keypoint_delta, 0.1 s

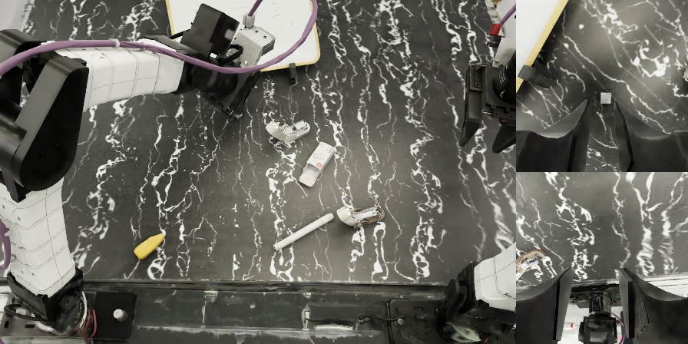R 370 576 372, 0 100 7, 98 1 -20, 49. L -38 665 509, 42 79 45, 73 1 -69, 23. Camera 707, 1 88 47, 100 -1 0

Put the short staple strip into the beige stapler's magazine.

R500500500495500501504500499 L498501498503502495497502502
